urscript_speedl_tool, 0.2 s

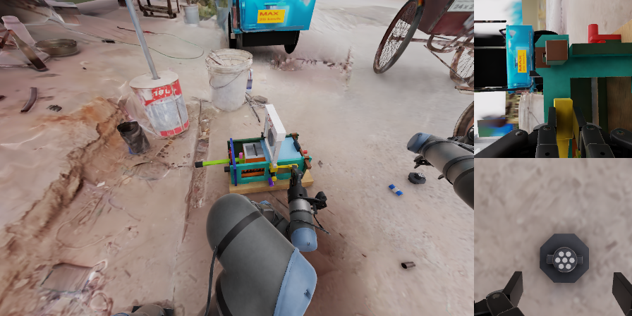R 893 662 474, 20 96 18, 69 -1 -72, 85. L 237 588 448, 13 5 99, -1 100 -5, 18. Camera 750, -2 75 66, 100 3 0

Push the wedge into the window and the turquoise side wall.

speedl(in_tool([0.000, 0.000, 0.000, 0.00, 0.00, 0.00]), a=5) # right
rq_move(6) # right
speedl(in_tool([-0.011, -0.001, -0.002, 0.00, 0.00, 0.00]), a=5) # left
rq_move(254) # left
